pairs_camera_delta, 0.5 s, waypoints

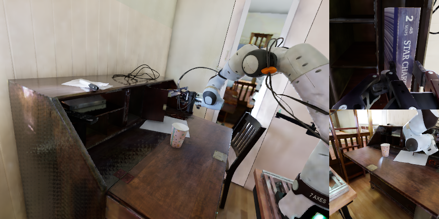R 77 -119 1175, -86 -26 44, 13 -94 -31, 33. Camera 434, 16 -93 -33

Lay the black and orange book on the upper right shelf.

position x=-66 y=-10 z=+31 rotation rx=-0.1 ry=-0.3 rz=+0.2 grip=-33
